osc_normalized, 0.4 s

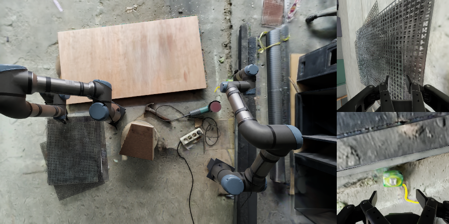R 693 -248 86, 0 0 -100, -96 -27 0, 88. L -257 819 73, -62 -40 -68, 57 36 -74, 41. Camera 181 68 1331, 3 2 -100, 47 -88 -1

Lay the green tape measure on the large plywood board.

[0.013, -0.005, -0.261, 0.000, 0.000, 0.000, -1.00, 0.046, 0.032, 0.337, 0.000, 0.000, 0.000, 0.04]
